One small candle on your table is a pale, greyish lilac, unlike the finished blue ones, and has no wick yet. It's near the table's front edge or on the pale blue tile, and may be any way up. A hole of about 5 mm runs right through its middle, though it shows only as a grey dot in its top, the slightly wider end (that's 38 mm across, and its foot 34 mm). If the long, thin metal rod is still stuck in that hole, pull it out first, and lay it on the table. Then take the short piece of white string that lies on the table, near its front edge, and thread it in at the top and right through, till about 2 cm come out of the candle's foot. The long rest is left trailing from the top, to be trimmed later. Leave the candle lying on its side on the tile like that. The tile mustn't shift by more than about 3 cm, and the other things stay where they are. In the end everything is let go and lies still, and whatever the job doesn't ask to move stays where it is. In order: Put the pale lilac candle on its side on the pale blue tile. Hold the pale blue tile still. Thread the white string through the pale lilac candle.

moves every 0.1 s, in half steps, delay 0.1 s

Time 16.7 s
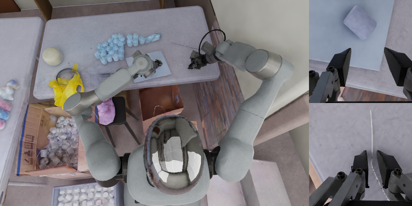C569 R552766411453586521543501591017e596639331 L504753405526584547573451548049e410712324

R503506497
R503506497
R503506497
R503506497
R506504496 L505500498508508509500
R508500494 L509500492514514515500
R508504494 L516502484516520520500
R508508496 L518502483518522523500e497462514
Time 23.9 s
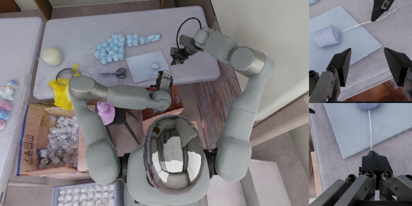C569 R523760411453588504510501599000e585644338 L516753394514558581596513474049e419688335

R487500502
R496500501
hold
hold
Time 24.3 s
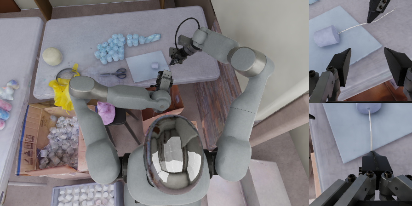C569 R521760411452588504510501599000e586645338 L516753394514558581596513474049e419688335

hold
R497498501
R494496500
R491498501
R487500500
R481500500
R475504500
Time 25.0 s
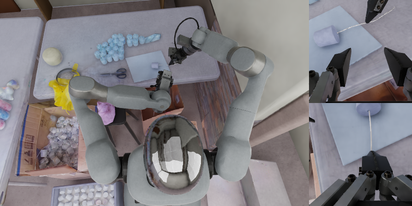C569 R520760411453588504510501599000e586646338 L516753394514558581596513474049e419688335

R470504500e498516506
R470504500e502518507
R470502500
R474504502
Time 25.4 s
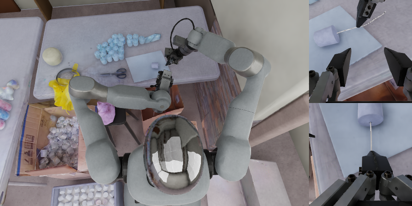C569 R515761411453588504510501599000e585648339 L516753394514558581596513474049e419688335

R472504501
R472502501
R474500502e498514506
R476500502e502516505
